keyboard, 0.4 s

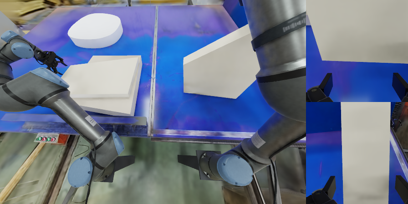R 448 218 497, 73 67 -13, -17 -1 -99, 87. L -789 593 639, 19 97 12, -15 15 -98, 87. Camera 749, -2 88 47, 100 3 0

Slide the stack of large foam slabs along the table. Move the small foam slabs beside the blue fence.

R> d17 f16 s3 x4 L> d17 f18 s4 e1
